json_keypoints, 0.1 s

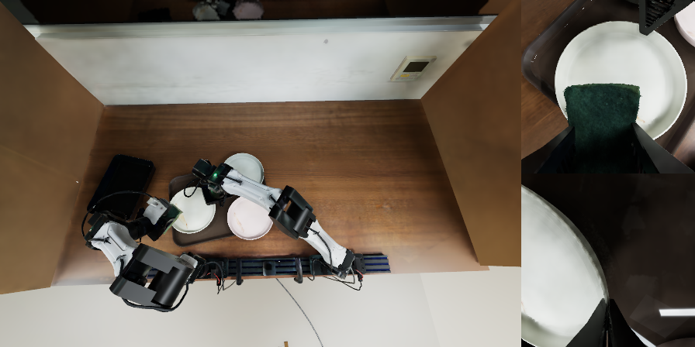R 249 211 46, -11 31 -94, 34 -88 -33, 3. L 176 358 116, 45 -38 -81, -63 -78 1, 41. Camera 21 32 913, 36 -1 -93, -3 -100 0
{"right": {"points": [262.6, 173.9, 158.9, 245.0, 221.1, 49.4, 252.7, 201.2, 41.9]}, "left": {"points": [121.6, 403.3, 213.1, 156.6, 333.9, 116.7, 195.0, 381.2, 115.8]}}

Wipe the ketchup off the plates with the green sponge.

{"right": {"points": [262.3, 173.6, 158.9, 245.2, 219.7, 48.9, 252.0, 202.1, 42.3]}, "left": {"points": [152.9, 379.4, 203.4, 191.3, 318.3, 107.0, 206.9, 330.9, 107.3]}}
